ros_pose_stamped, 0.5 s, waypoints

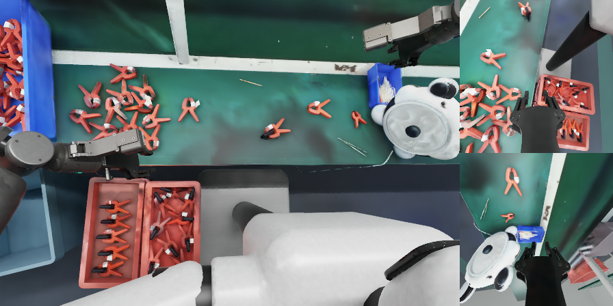R 468 -292 196, 16 -19 -97, 98 13 14, 26. L 207 343 82, 2 -61 -79, -97 -19 12, 40. Camera 150 195 718, 13 -10 -99, -2 -99 10
right_pose: {position: {x: 0.4682, y: -0.2917, z: 0.1955}, orientation: {x: 0.658, y: 0.742, z: -0.019, w: 0.125}}
right_gripper: {position: 0.0256}
left_pose: {position: {x: 0.2074, y: 0.3434, z: 0.0819}, orientation: {x: 0.743, y: -0.586, z: 0.210, w: 0.248}}
left_gripper: {position: 0.0403}

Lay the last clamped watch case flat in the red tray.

right_pose: {position: {x: 0.4681, y: -0.2918, z: 0.1955}, orientation: {x: 0.658, y: 0.742, z: -0.019, w: 0.125}}
right_gripper: {position: 0.0259}
left_pose: {position: {x: 0.2588, y: 0.1552, z: 0.0729}, orientation: {x: 0.780, y: -0.518, z: 0.205, w: 0.285}}
left_gripper: {position: 0.0406}
